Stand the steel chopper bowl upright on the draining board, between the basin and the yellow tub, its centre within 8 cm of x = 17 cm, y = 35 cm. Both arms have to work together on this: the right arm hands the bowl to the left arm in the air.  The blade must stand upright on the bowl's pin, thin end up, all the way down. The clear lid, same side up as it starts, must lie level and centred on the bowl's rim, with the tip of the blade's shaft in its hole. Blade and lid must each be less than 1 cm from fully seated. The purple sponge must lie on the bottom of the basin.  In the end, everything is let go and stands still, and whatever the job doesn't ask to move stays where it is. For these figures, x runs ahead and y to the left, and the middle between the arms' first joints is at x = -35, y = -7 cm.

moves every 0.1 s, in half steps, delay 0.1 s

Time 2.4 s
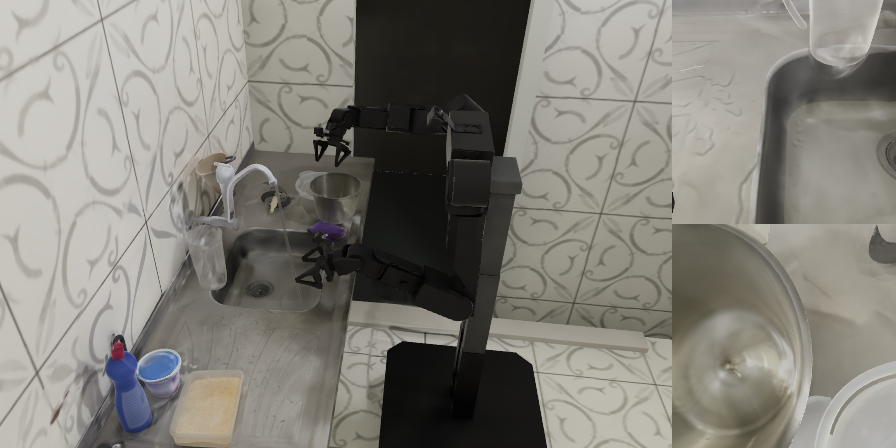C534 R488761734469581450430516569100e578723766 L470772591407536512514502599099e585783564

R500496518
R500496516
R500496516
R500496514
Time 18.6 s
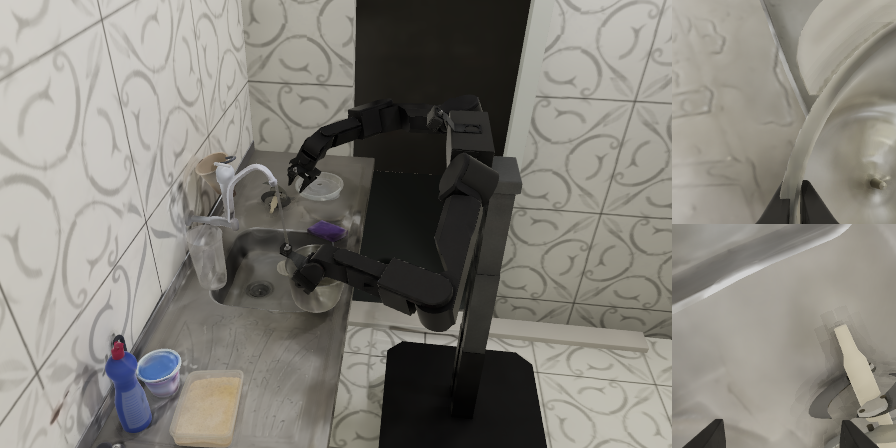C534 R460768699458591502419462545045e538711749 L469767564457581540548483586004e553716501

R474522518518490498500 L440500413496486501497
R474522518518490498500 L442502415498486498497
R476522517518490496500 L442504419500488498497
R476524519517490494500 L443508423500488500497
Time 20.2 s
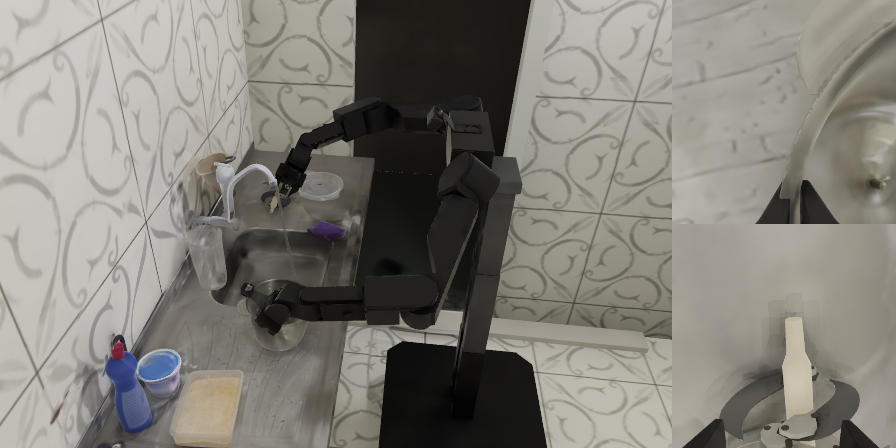C534 R448777706461590518410459512045e527706737 L448775536452581534539485591004e546721505

R493508509508498499500 L494518485
R495508507 L494516489
R496506503 L497514490
R496504503 L499514492
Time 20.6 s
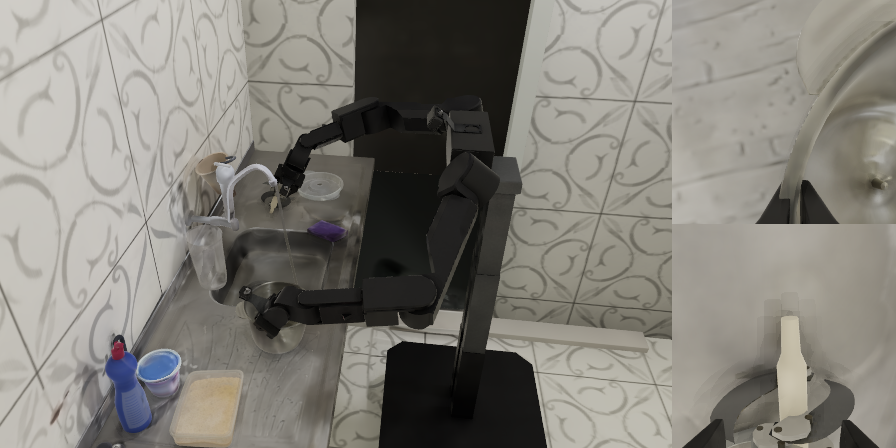C534 R448778707461590520410459511045e526706736 L447776535451580535539485591004e545721506

R499504504 L501512494
R499504504 L501512494
R498504502 L501512494
L501512494
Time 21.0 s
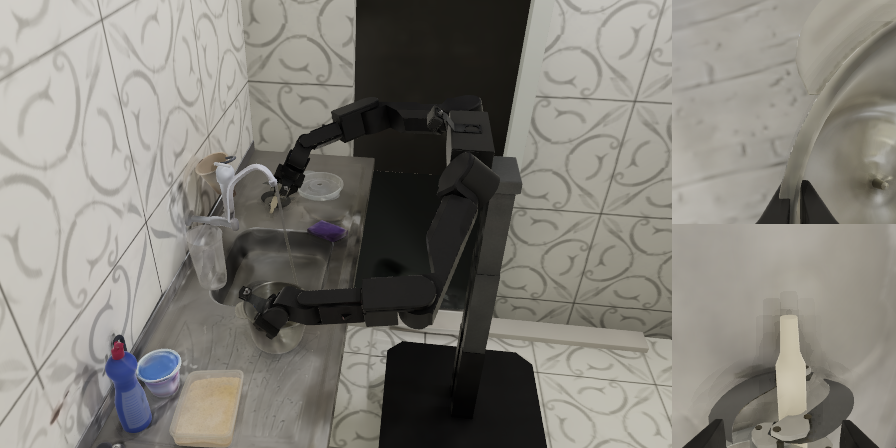C534 R447778707461590521410459511045e525706736 L446776534451580534539485591004e545721506

L501510494
L501510496
L502510498
L504508497
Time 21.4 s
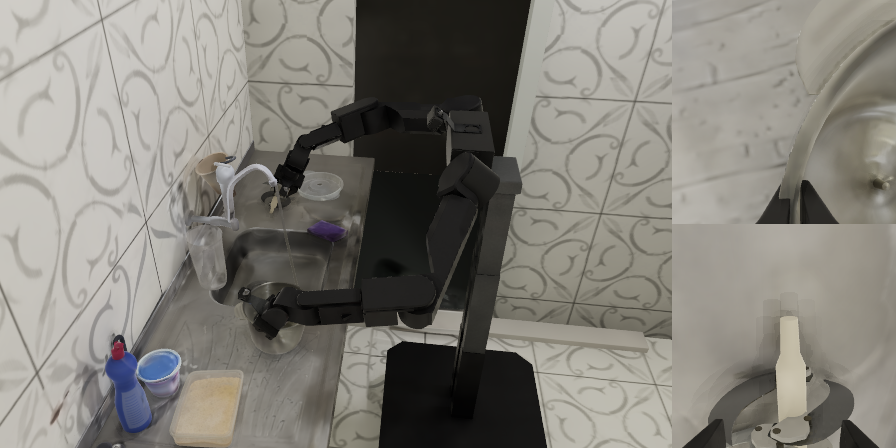C534 R447778707461590521409459510045e525706735 L446776534451580534538485591003e544721506

L504508499
L504508499
L504506499
L504506499
L502506500
L502504500
L502504500
L502504500
L502504500
L502504500
L502504500
L502504500
L502504500
L502504500
R496508503500498500485 L502504500500500498540
R493516505502498500485 L502502500500500498540
R491524507502500498492 L500496502502500500533
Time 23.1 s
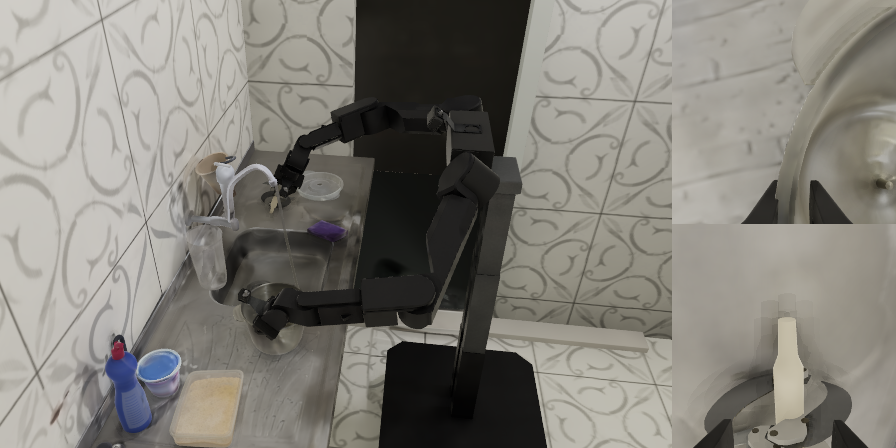C534 R446779708461589521410458509029e524706734 L447779534453582533538485591031e544721506

R491530507 L496486503503500504513
R491532509 L507460493501502504500
R495536511502502498500 L524438487498506502500
R499528508 L524434483499506504500
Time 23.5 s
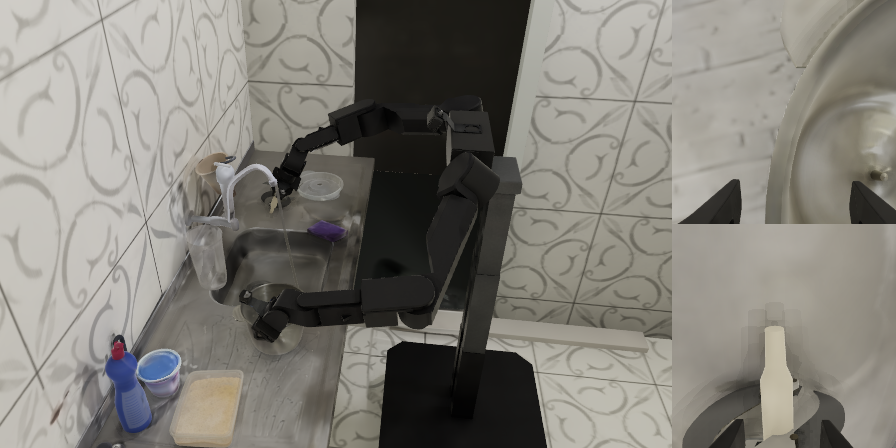C534 R443782709460589522410458508029e523706732 L449777535455582535540484590043e545720506

R501534506502500498500 L518426483493516505500
R499540506 L519430507490530501500
R501548508501500496500 L509424521488536504500
R503552508503502494500 L502424518489534506500
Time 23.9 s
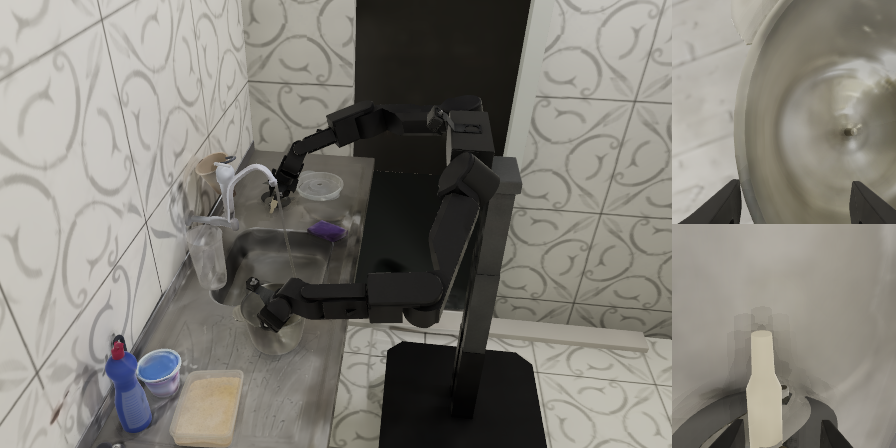C534 R440785710459589522410457506029e521707728 L454766536462584538556488582043e547715503

R501552510503502494500 L506438515486532502500
R499550508 L508444515486532502500
R501550510 L505444520488534504500
R504552512501502496500 L505444522488534502500
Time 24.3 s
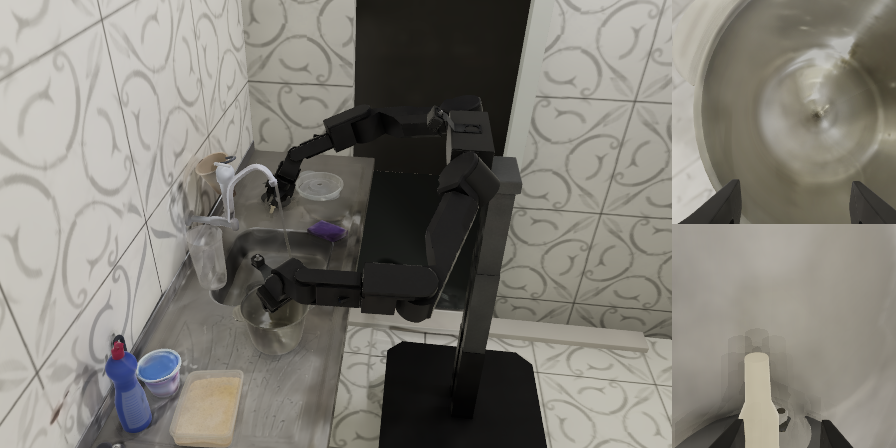C534 R438790711460589523410458505029e518709723 L457757540472589537575496566043e544712504

R507542509 L496462515496518501500
R507538507 L495468521498516502500
R505536505502500498500 L504472516494520499500
R507538507 L498462518494522503500
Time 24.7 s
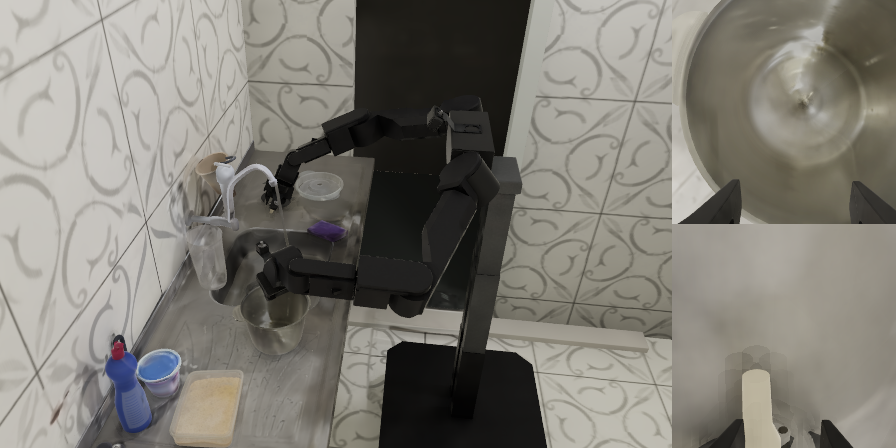C534 R436794712460588525410457505029e517710720 L459753542480591535584498554043e540709505

R512536502 L494468515499512504500e484466502
R511532505 L497478510500508502500e488462502
R508530503 L504480501494510499500
R508530501 L503472494496510501500
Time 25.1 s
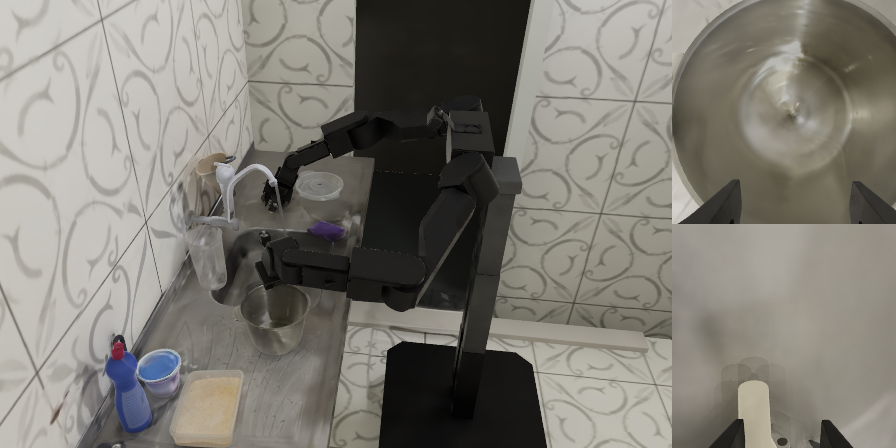C534 R435796713460588525410458505029e516711717 L458750547484592536589499545043e537706507

R510532501 L501472496498508502500
R510532503 L500476498496508503500e494466499
R513532504 L502476502496510503500e494460501
R513530504 L501476496496506501500
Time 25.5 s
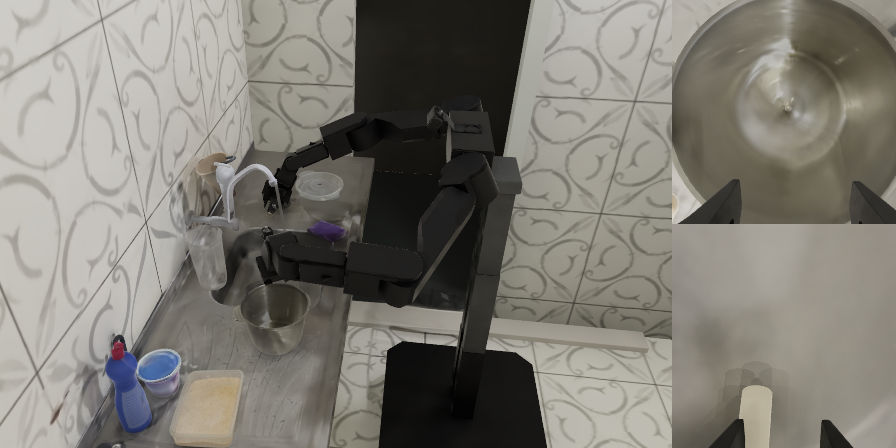C534 R435797713460588525410458504029e515712715 L459747549486593534593500537043e535703507

R514526502 L500484488
R514524500 L500490486
R514524498 L498488488
R514524498 L499488490
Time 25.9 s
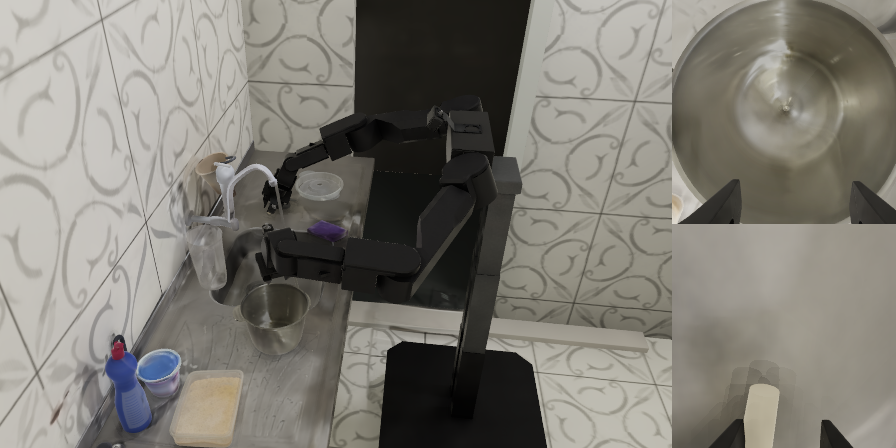C534 R435798713460588525409458505029e515712715 L459746549487593534593499536043e534700508

R512520498 L499488490
R506508499 L501490490
L501492490
L501496494
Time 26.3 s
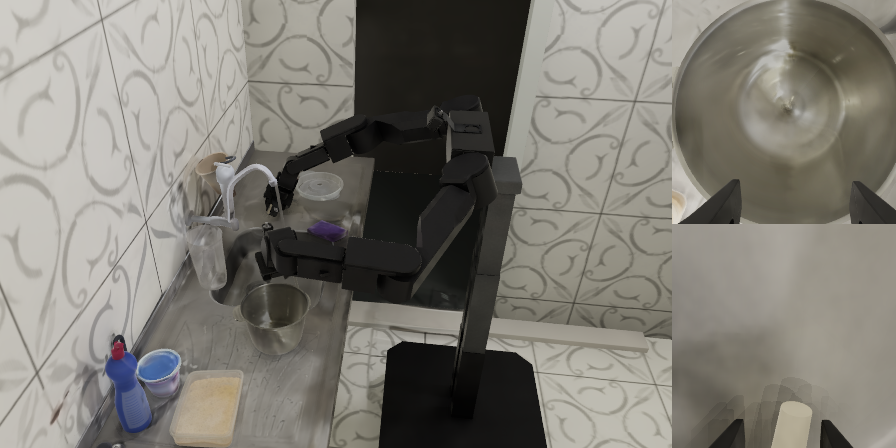C534 R436801713461589525409459505029e515714715 L459745547486593534593500537043e535700507

hold
hold
hold
R500500500500500500471
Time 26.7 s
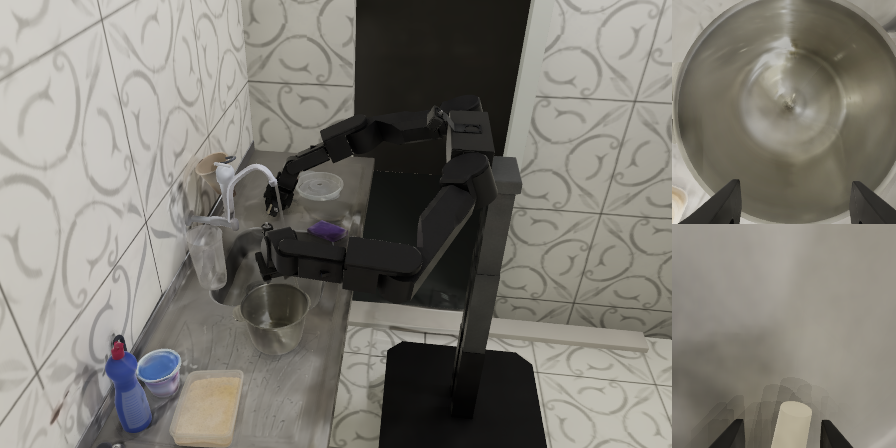C534 R436801713461589525409459505029e515714715 L459745547486593534593500537043e535700507

R500498502502500500471
R500500500500500500484
R500500500500498500488
R500500500500500500488
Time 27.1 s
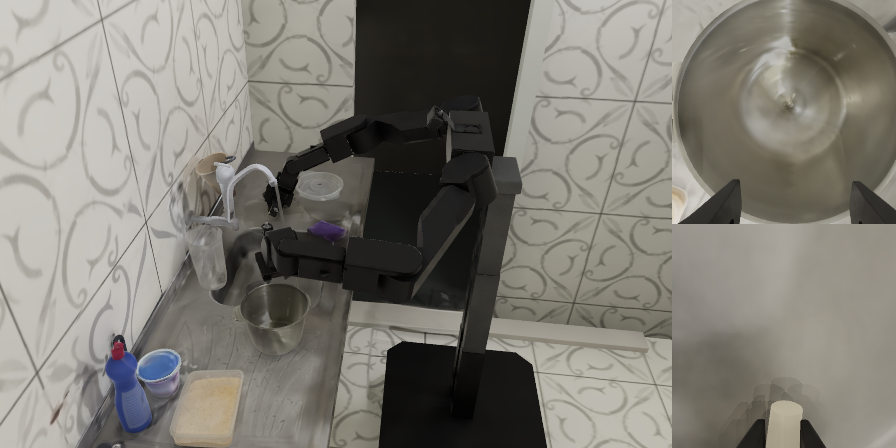C534 R436801713461589525409459505013e515714715 L459745547486593534593500537043e535700507

R500500502502500500488
R503486504500488500490
R507474507500476500490
R514476512500464500490
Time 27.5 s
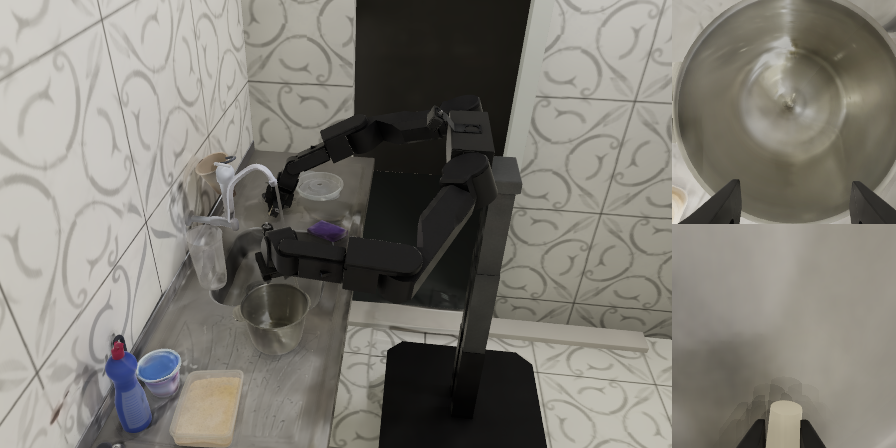C534 R438801712460589521408460498013e516713717 L459745547486593534593500537043e535700507

R511476519502460502490
R508480515502460502490
R509484509502460502490
R510482511502460502490
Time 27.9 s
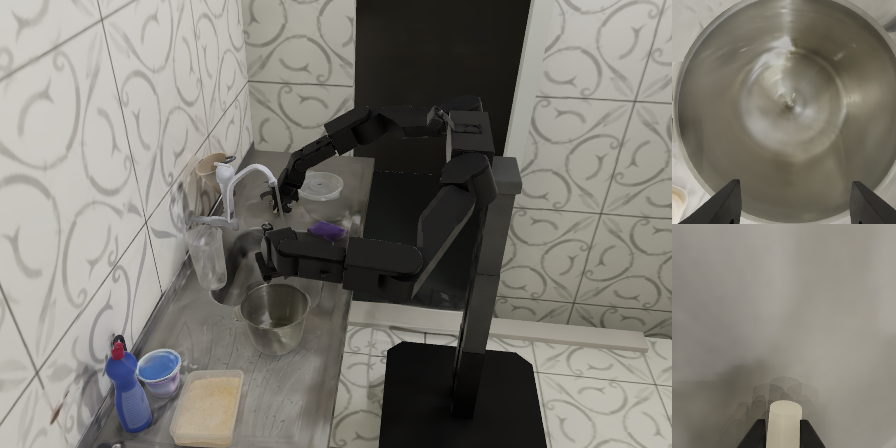C534 R441801715457590510412461472013e519709725 L459745547486593534593500538043e535700507

R510482515500462502490
R509482519501462504490
R511484519503462504490
R513486518502462502490
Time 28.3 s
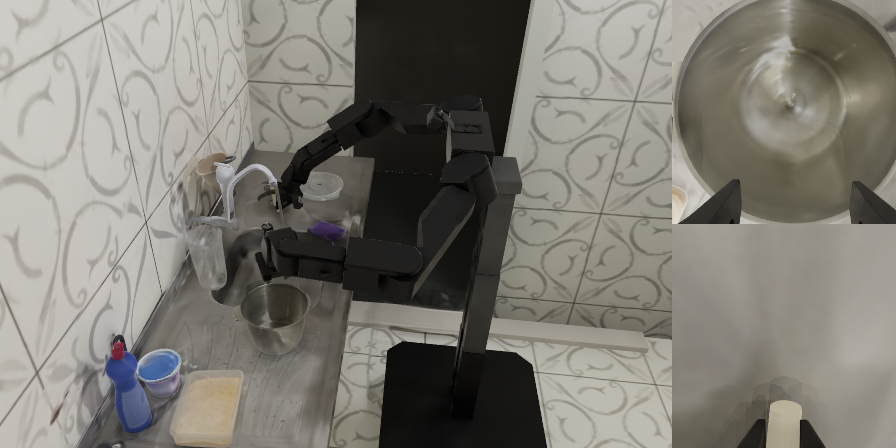C534 R444800717455589497424460449013e521706729 L459745547486593534593500538043e535700507

R512484516502462502490
R511484519502462502490
R511484519500464502490
R504486518502480502490e515500524
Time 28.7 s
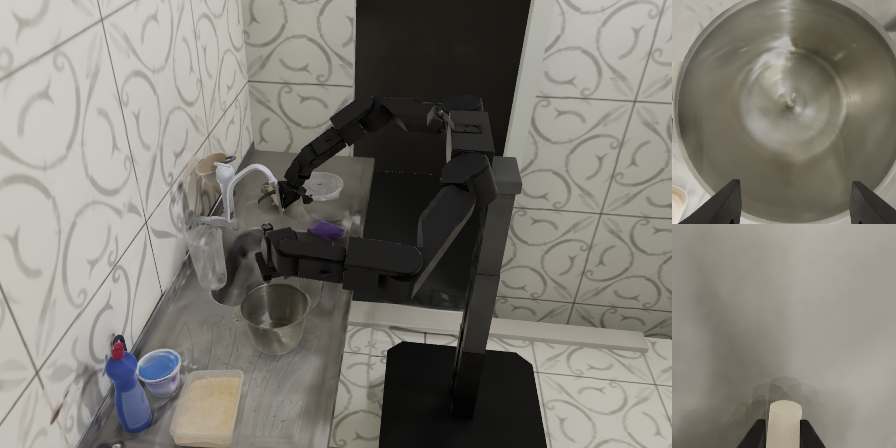C534 R447800718458589484441459430013e523704733 L459745547486593534593500538043e535700507

R500490516502490502490e515508520
R498498500494492503490
R509520505500488500490
R512524514502490498490
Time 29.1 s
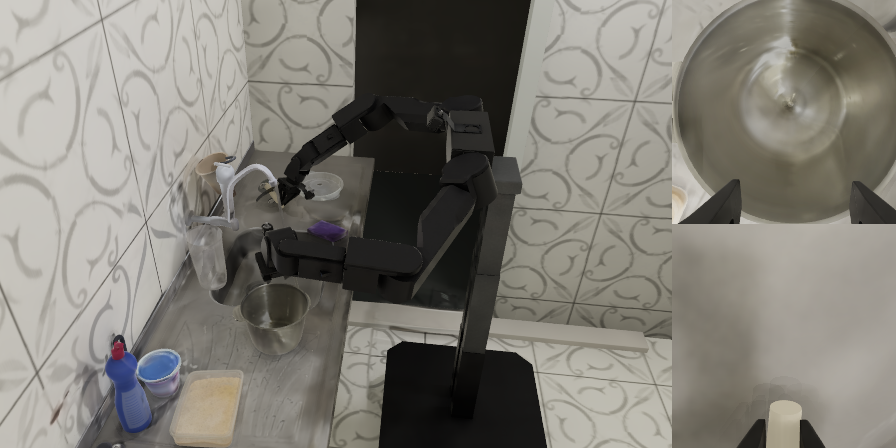C534 R447799718458588479449458425013e524704735 L459745547486593534593500538043e535700507

R505514522502496500490
R499506520
R498502514
R500502514
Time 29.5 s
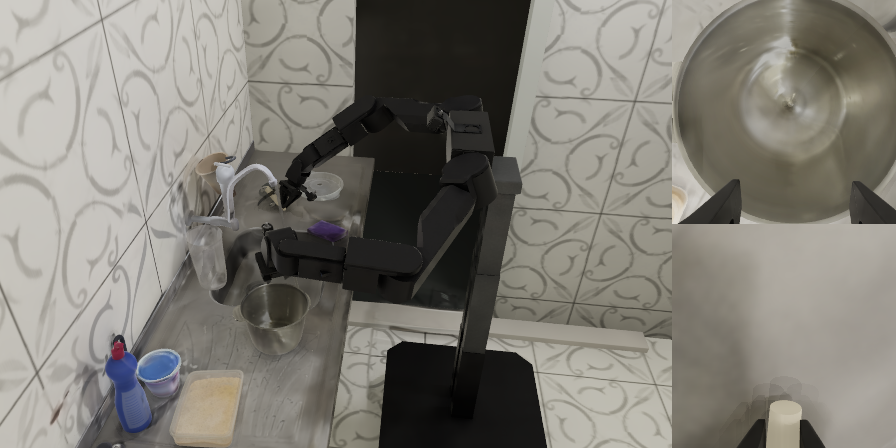C534 R448800719459588478451458424013e525705735 L459745547486593534593500537043e535700507

R500502514
R500502514
R500502512
R501502508
R501500506
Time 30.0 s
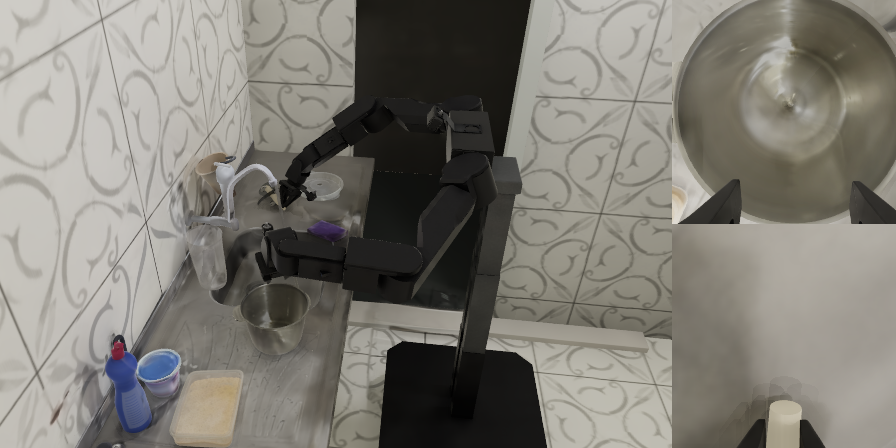C534 R447800720458589479451459424013e525706735 L459745547486593534593500537043e535700507

hold
hold
hold
hold
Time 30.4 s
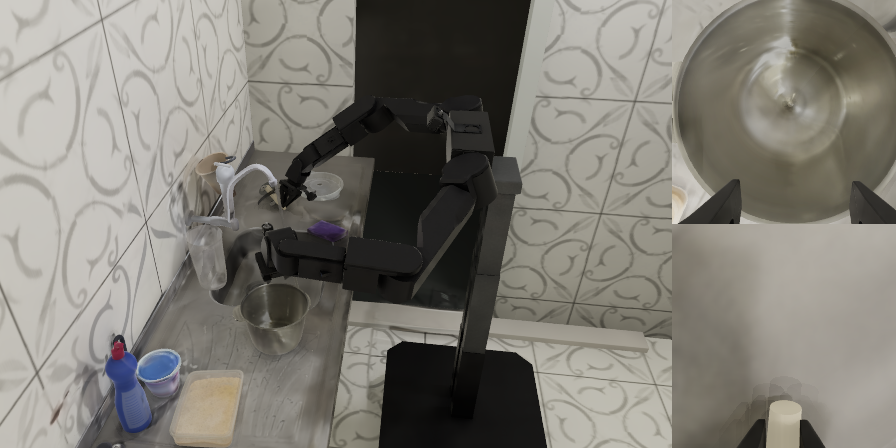C534 R447800720458589479450459424013e525706735 L459745547486593534593500537043e535700507

hold
R500500500500500500524
R500500500500500500524
R500500500500500500521
hold
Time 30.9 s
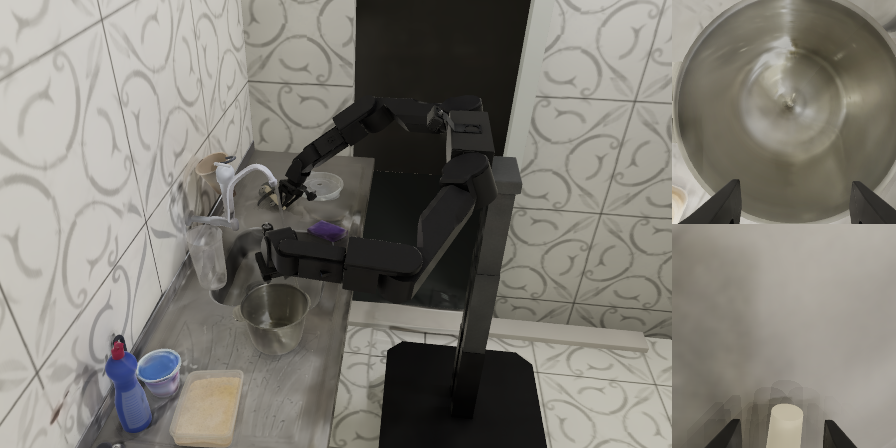C534 R447800720458589479450459424035e525705736 L459745547486593534593500537043e535700507

R513472506
R528444512
R531414508503498495500e540438557
R517390494505498495500e532428544
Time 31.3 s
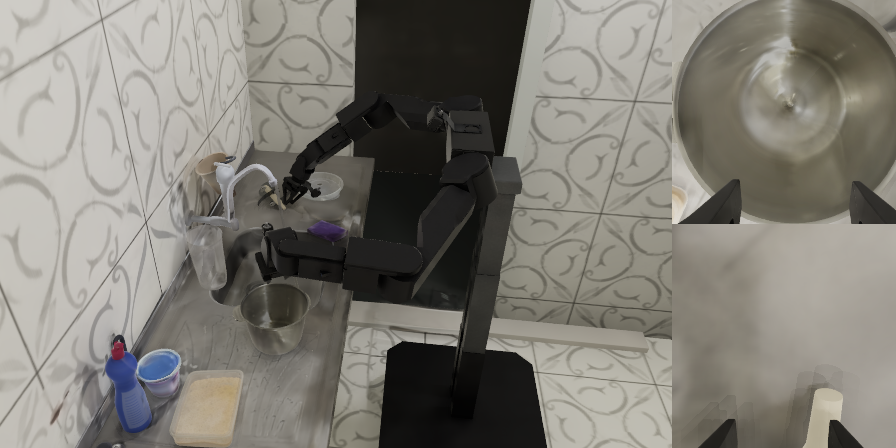C534 R454796728462591485446465423035e528701740 L459745547486593534593500537043e535700507

R493404463507500493500
R482426458518500485500
R468444460522502481500
R461450451524502481500
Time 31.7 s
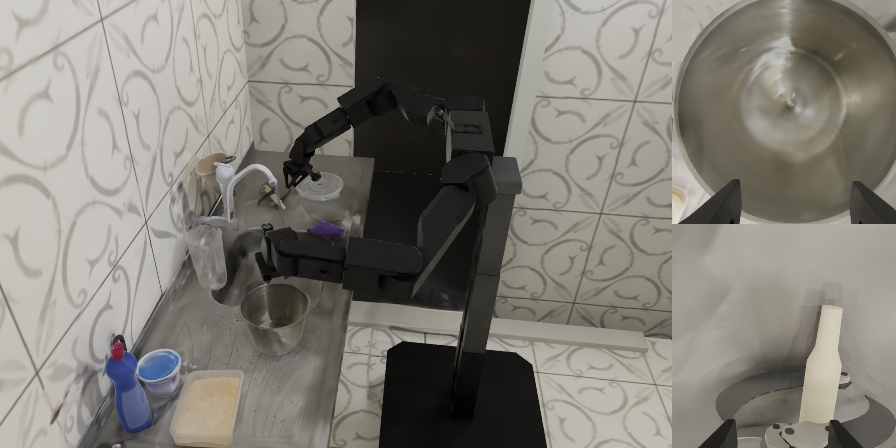C534 R454783726472596497440480422035e527691739 L459745547486593534593500537043e535700507

R456450472526506482500
R457448484526508484500e450482414
R465460493519504493500e471492448
R477478483
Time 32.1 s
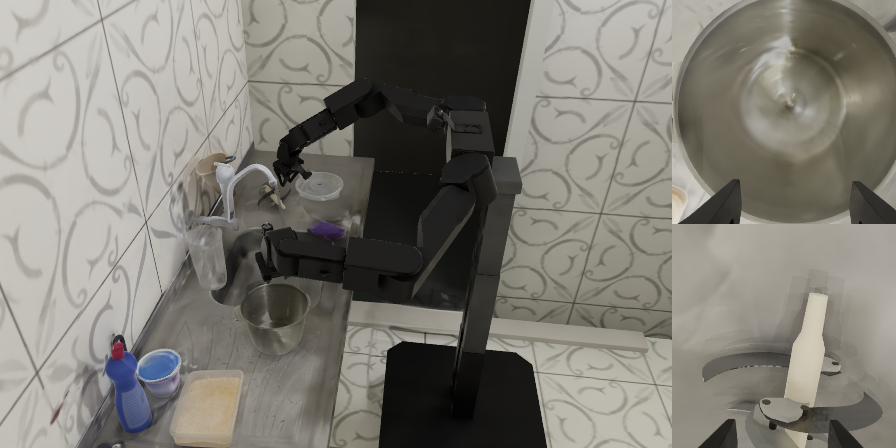C534 R449776724485598514435501424035e518687726 L459745547486593534593500537043e535700507

R490490487
R492490489
R492490489
R492490489
R492492489
R493492491
R495492493
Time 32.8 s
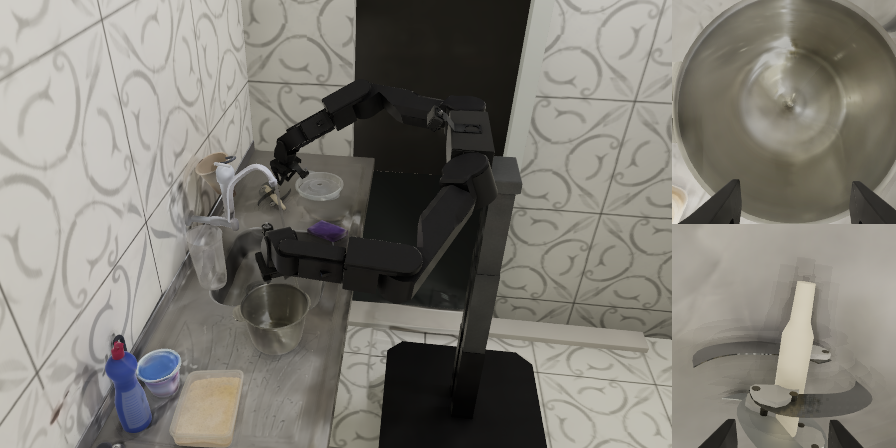C534 R448776723485598514435501424035e518687724 L459745547486593534593500537043e535700507

R495494495
R497496496
hold
hold
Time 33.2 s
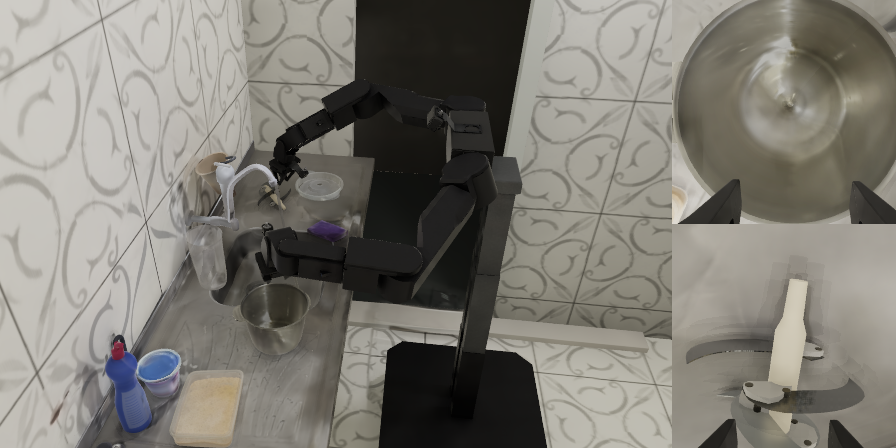C534 R448775722484598514436501424035e517687724 L459745547486593534593500537043e535700507

hold
R496522501497508506500
R493546505496516513500
R501574506493520509500
R514602514494518503500
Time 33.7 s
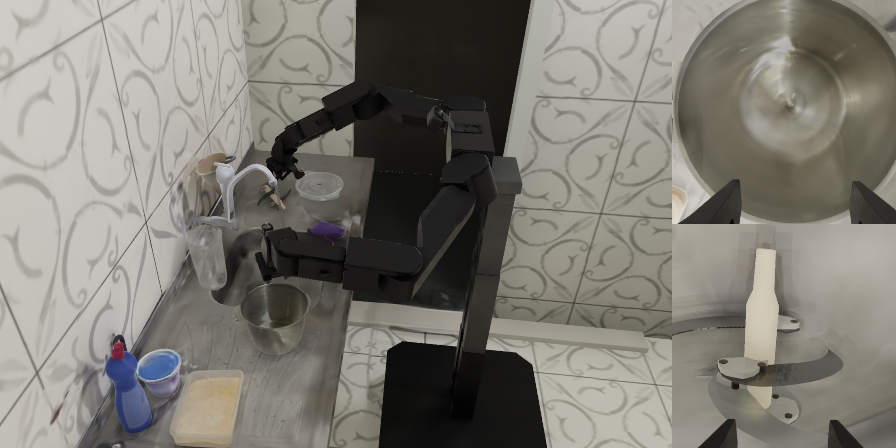C534 R443777722475596514431493428035e517690724 L459745547486593534593500537043e535700507

R514574510496510499500
R505554505
R495548505
R497552510
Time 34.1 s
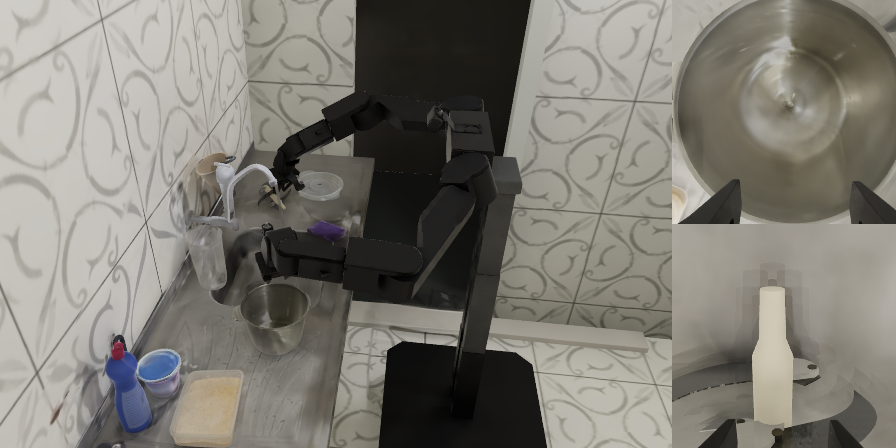C534 R442786723474596512428489431035e517698723 L459745547486593534593500537043e535700507

R512554513503504495500
R514548516503502495500
R508540511
R508540511
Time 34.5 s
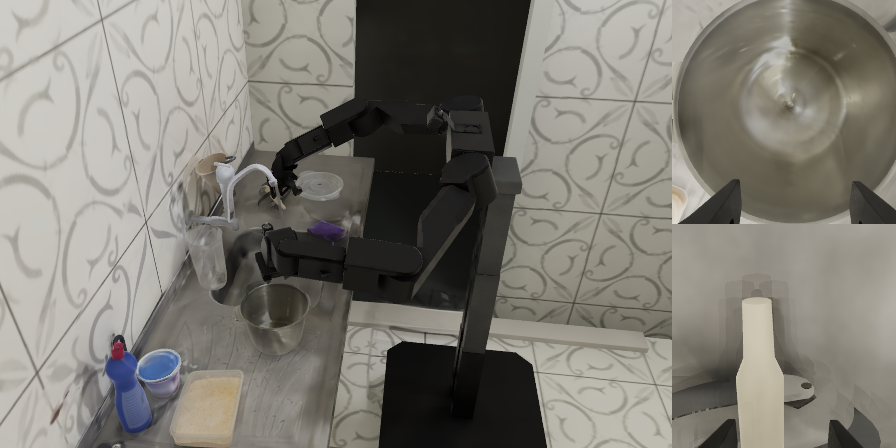C534 R441791724474596512428489432035e515702719 L459745547486593534593500537043e535700507

R511542509
R514540510
R512536511
R512538511
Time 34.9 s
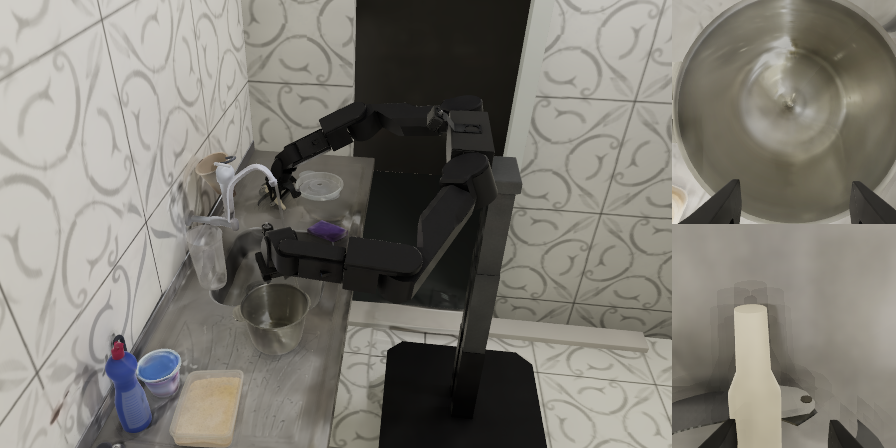C534 R440795724474596512428489432035e515705717 L459745547486593534593500537043e535700507

R511536509
R515532506
R517528506
R515524506
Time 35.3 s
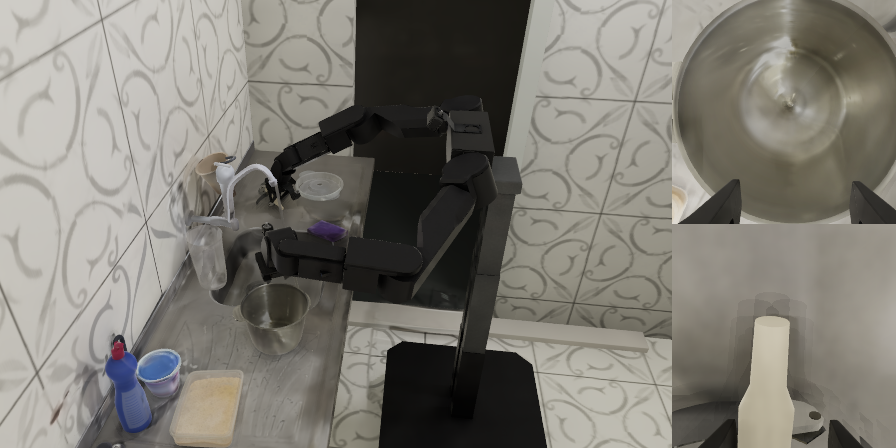C534 R440796725474596513428489432035e514707715 L459745547486593534593500537043e535700507

R515522506
R515522506
R512520502
R508512503
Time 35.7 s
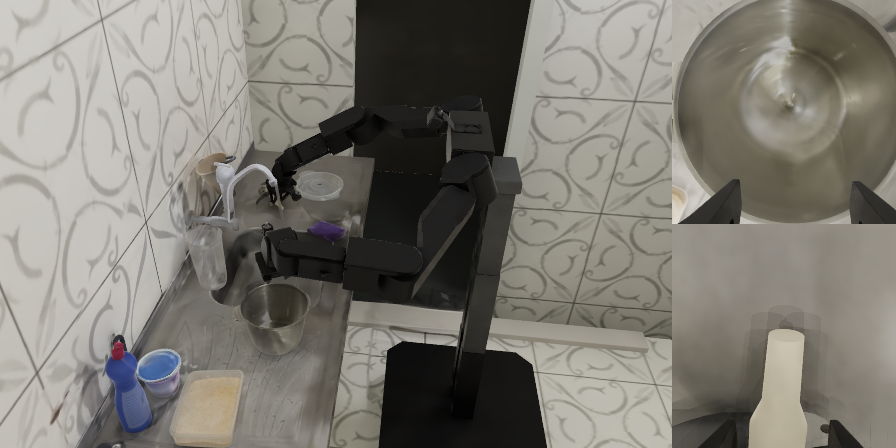C534 R442799725476596513427491432035e514708715 L459745547486593534593500537043e535700507

hold
hold
hold
R500498500500500500465 L506500517500504500494
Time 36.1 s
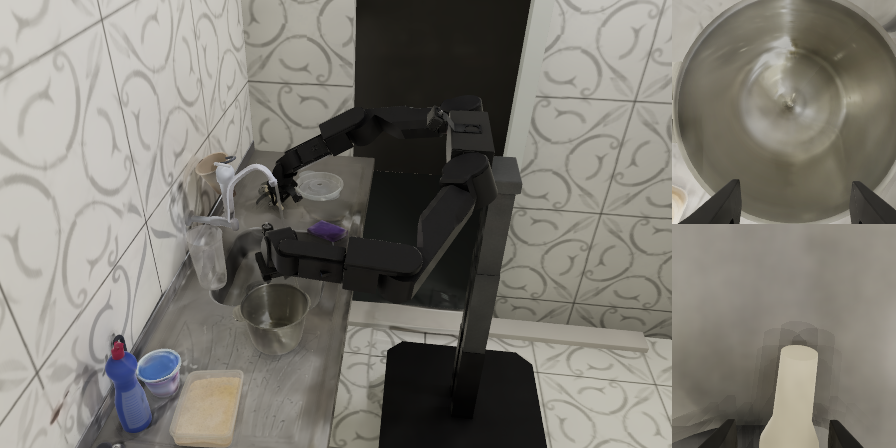C534 R442799725476596513427491432036e514708715 L459745547486593534593500537043e535700507

R500498500500500500465 L515498534500506500494
R500498500500500500479 L525498551500510500495
R500498500500500500479 L530500556500514500500
R500498500500500500479 L532504554498514498500e500480498
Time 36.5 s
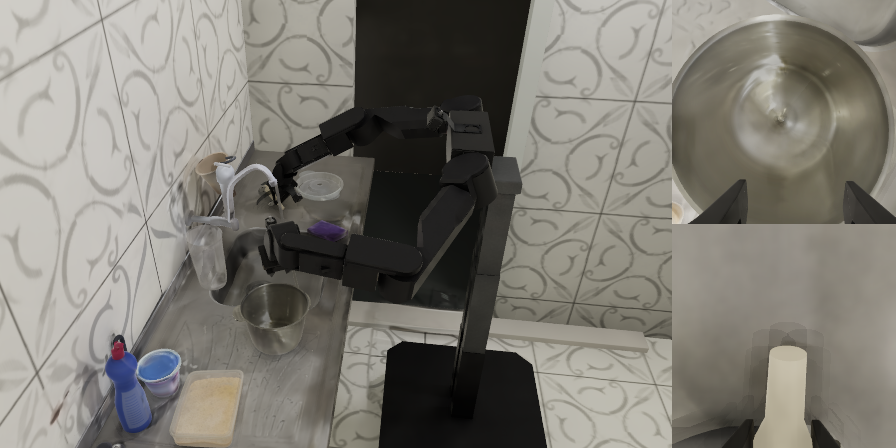C534 R442799725476596513427491432022e514708715 L461743555486593535594501533038e535699507

L533508552498512498500e498478500
L531500550496514501500
L529494552498514500500
R500470500 L525498551500512500500
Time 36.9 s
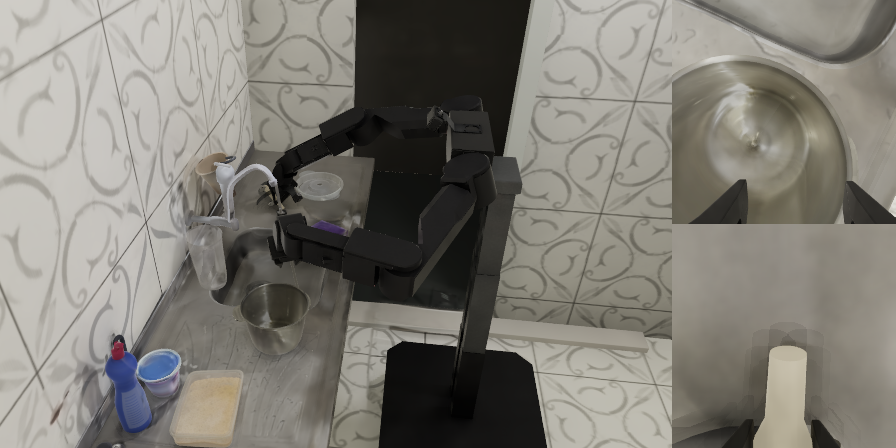C534 R442799725476596513427491432022e515707716 L467744564490593535596501527038e535697507

R500440498 L524498555500512500500
R495432495 L520500542500510500500e491486507
R493418491489504506490 L520500546500512500500e487484508
R505424475480508505490 L520500546498510500500
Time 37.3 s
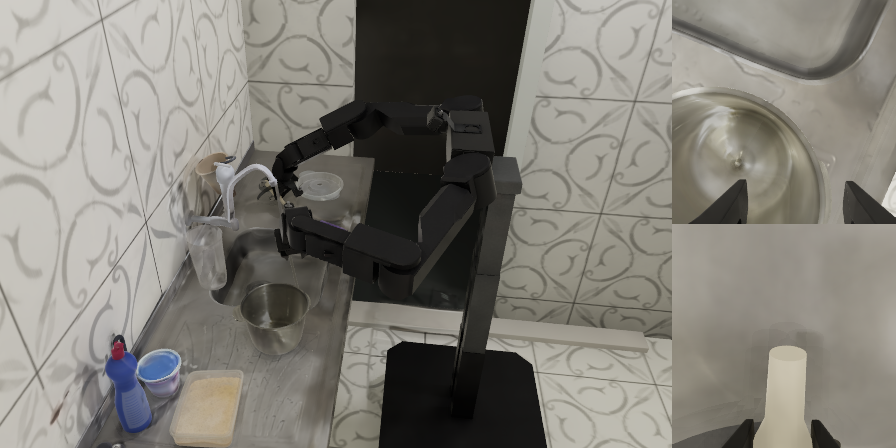C534 R443790725477596513426492433022e516701721 L470743570491593535597501523038e534696508

R510436472480504503490 L518500546500510500500
R513442460472506504490 L524502555500514498500
R519448447464512505490 L525500563500514498500
R525452444460512505490 L528498571500516500500
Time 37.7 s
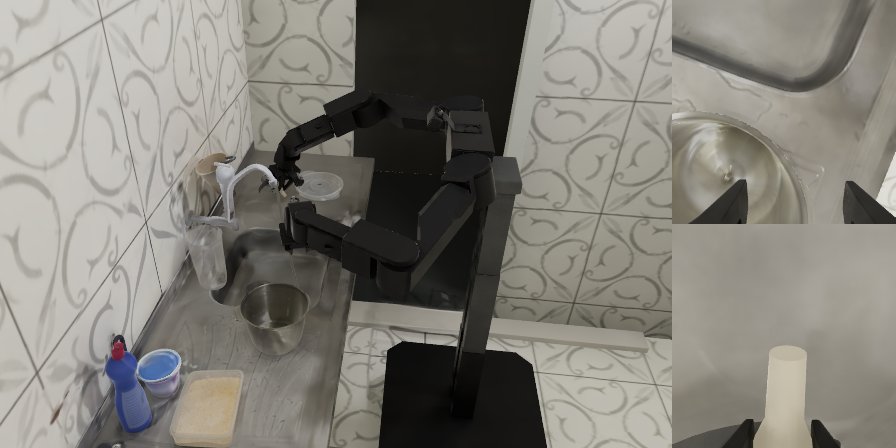C534 R447782718477597498422480441022e521695730 L473743577493593535598500519038e532695509

R525452446460512505490 L528498571500518500500e472488520
R525456444460514505490 L528498569500518500500e471486522
R529462444460512503490 L525498567500516500500
R535472443460512501490 L528500569502516500500
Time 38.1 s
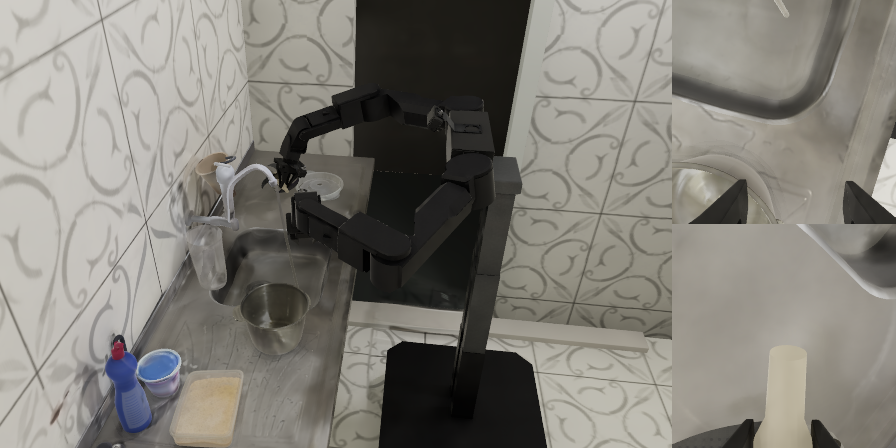C534 R450772708471592475418463457022e528696740 L477742587495594535599501511038e528694512

R541484444459512498490 L528500571500516500500
R541484444459510498490 L526500571500516500500
R537482444459510498490 L524498571500516500500
R539484444459510496490 L521500568500516500500e461486538
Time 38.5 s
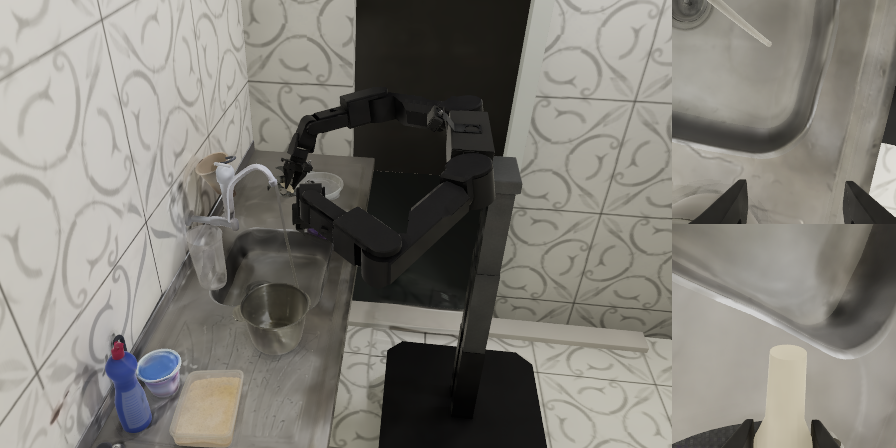C534 R458768697470583454413456476022e535701747 L481742598498594535600501504038e523694516

R537488444461510493490 L521498568500516500500e461482540
R538490442461508493490 L519498566500516500500
R536490442461508493490 L520500570502516498500
R541490446461508493490 L519502568500514498500
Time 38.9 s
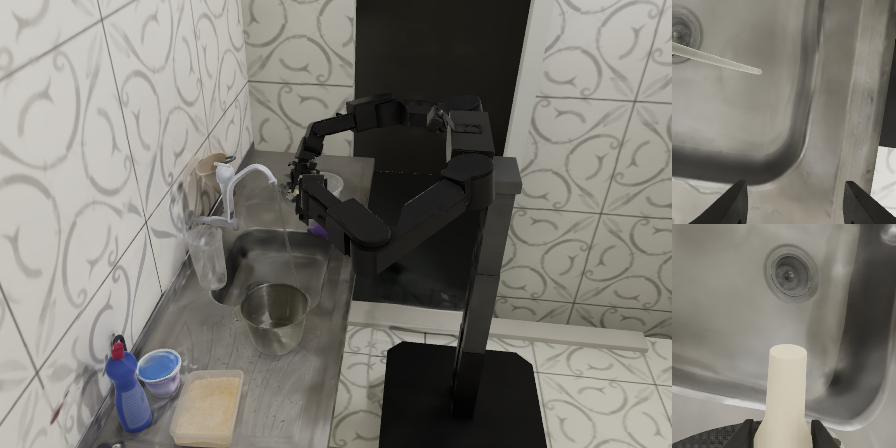C534 R464766686470569435410456495022e540709751 L483742609501593536600500496038e517692523

R541492446461508493490 L517502568500514500500
R541492446461508493490 L515500569502516500500
R541490444460508491490 L513500567502516500500e463486552
R543490444460506491490 L509502565500514500500e463484554
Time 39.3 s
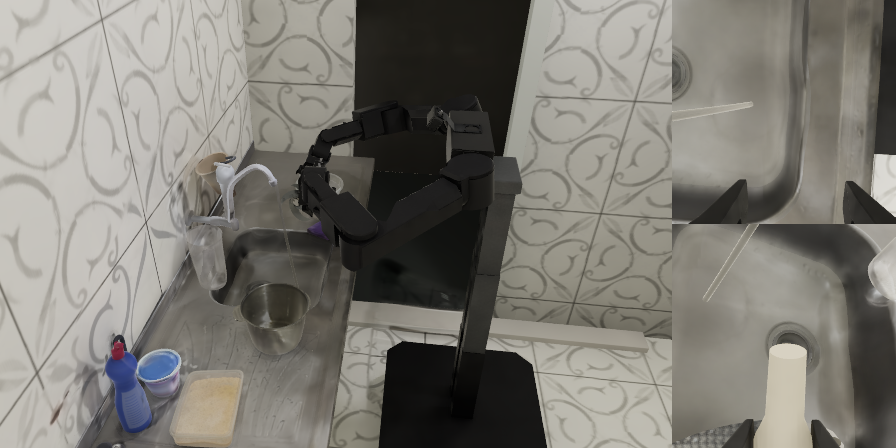C534 R470765675468551420408462513022e545717753 L486742621505593537599500488038e510692531

R541490446460504491490 L504500562498510502500
R543492446460502489490 L507502564500510500500
R541492444460502489490 L509504565500512500500
R540492438460500487490e518558487 L505504564500512500500
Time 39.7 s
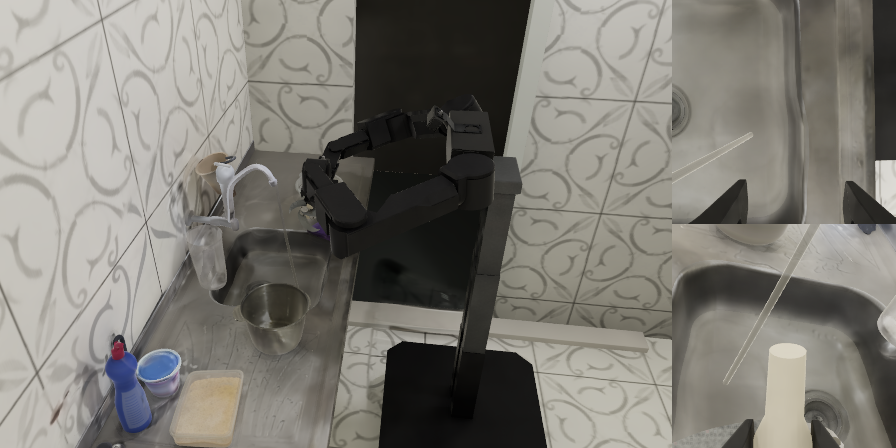C534 R477764666468531411407474525022e549725752 L488742631507593536598500481038e505691539

R542492436460498487490e516560482 L505502564500512500500
R527490450471498494490 L502502542500508500500
R524490456475498495490 L503500538500506500500e485486536
R519484461473500494490 L501500536500506500500e485484536
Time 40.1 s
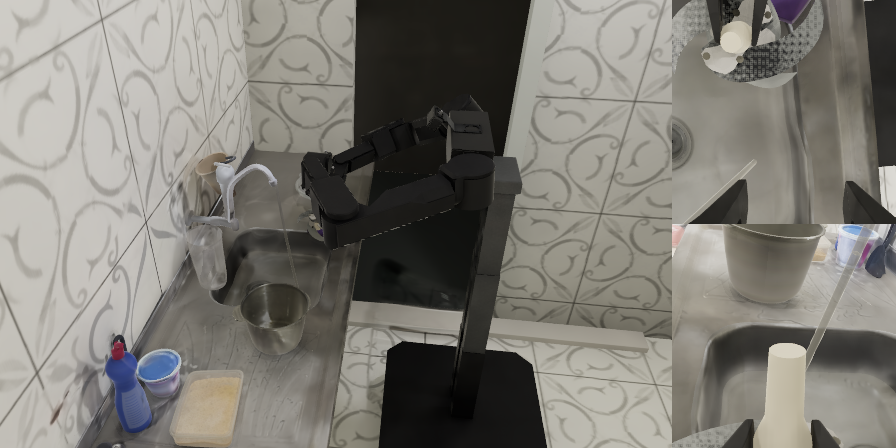C534 R482764658469515406406484529022e552733750 L488742639509593536597500476038e501691547

R526490454473498492490 L504500544500508502500
R521494465481496495490 L505502534
R515488474483498496490 L504504526500504500500
R509484479483500496490 L501504524
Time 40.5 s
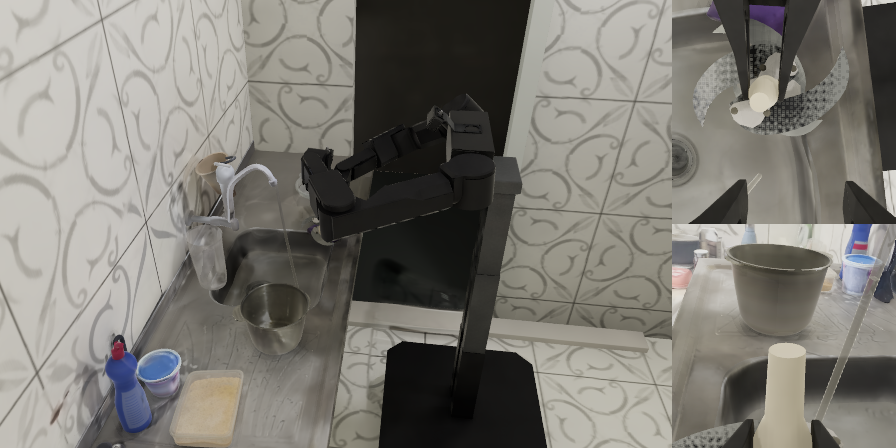C534 R485764653470505405405492530022e553738748 L488741644510593536596500473038e499689552

R515490474483500496490 L506504527500506500500
R516492472485498496490 L508504525500506500500
R515488474485498496490 L503504522
R511486476486498498490 L503504522500504500500
